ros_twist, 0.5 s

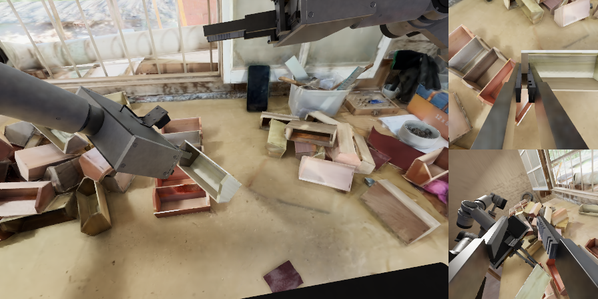R 477 -43 361, 12 98 -13, 89 -16 -42, 36. L 447 27 165, 40 -53 -75, -81 -59 -1, 6. Base. Head -9 43. Camera 143 -7 446, 73 -10 -68, -15 -99 -1

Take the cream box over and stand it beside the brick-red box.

right_twist: {linear: {x: 0.000, y: 0.000, z: 0.000}, angular: {x: 0.00, y: 0.00, z: 0.00}}
right_gripper: {position: 0.034}
left_twist: {linear: {x: -0.088, y: 0.062, z: -0.126}, angular: {x: 0.20, y: 0.67, z: 0.87}}
left_gripper: {position: 0.000}
cmd_vel: {linear: {x: 0.000, y: 0.000}, angular: {z: 0.000}}
head: {pan: 0.00, tilt: 0.00}
